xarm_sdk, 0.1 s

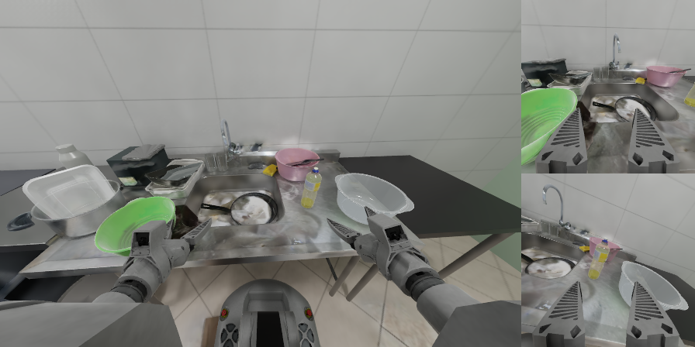R 226 -268 323, 94 -2 -34, 10 -94 33, 119. L 216 267 305, 93 1 -37, 2 -100 1, 119. Base. Camera -110 25 718, 84 0 -55, 0 -100 -1
right.set_servo_cartesian([226.2, -268.4, 322.6, 136.1, -61.8, 46.2])
right.set_gripper_position(843)
left.set_servo_cartesian([215.9, 266.7, 305.5, 178.5, -68.3, 2.5])
left.set_gripper_position(842)
base.move(0.0, 0.0, 0.0)

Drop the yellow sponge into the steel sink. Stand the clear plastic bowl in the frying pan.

right.set_servo_cartesian([226.4, -268.4, 322.7, 136.1, -61.8, 46.2])
left.set_servo_cartesian([215.8, 266.7, 305.2, 178.5, -68.3, 2.5])
base.move(6.4, 0.6, 0.0)
